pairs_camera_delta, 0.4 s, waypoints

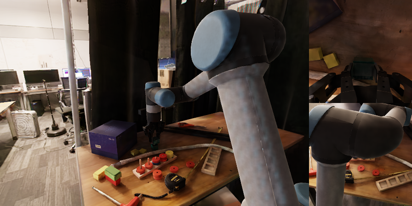R 1 192 850, 3 97 24, 79 -17 59, 36. Camera 444, -3 -97 -24

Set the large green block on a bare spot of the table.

position x=-3 y=-39 z=+25 rotation rx=-0.1 ry=-0.4 rz=+0.0 grip=-36
